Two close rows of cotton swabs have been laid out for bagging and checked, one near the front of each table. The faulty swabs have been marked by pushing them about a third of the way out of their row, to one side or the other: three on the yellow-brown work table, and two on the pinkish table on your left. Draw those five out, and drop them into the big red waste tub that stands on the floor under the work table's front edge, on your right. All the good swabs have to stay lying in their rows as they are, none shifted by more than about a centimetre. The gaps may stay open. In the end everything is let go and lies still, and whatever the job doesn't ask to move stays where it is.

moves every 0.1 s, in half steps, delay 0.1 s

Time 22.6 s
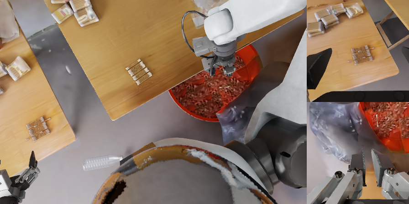C578 R567736326532594485487520597014e582584331 L395700254479555581597500525098e470658125

hold
hold
hold
R526492524503502495500e497490498
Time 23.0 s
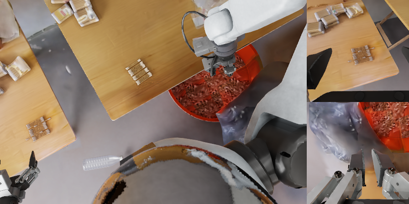C578 R567736326532594485486520597014e581583331 L395700254479555581597500525098e470658125

R595472580514508478500e490470492
R676440644529514461500e483450486
R723400675535518453500e482438479
R717378658534518455500e484440475
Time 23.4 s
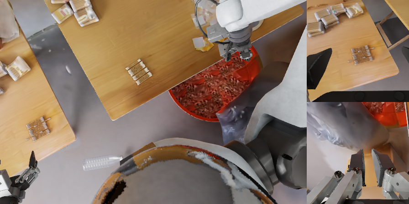C578 R590728343547588493495511599014e579578329 L395700254479555581597500525098e470658125

R654400606526514469500e489458482
R570450546512508486500e493480492
R519486511
hold
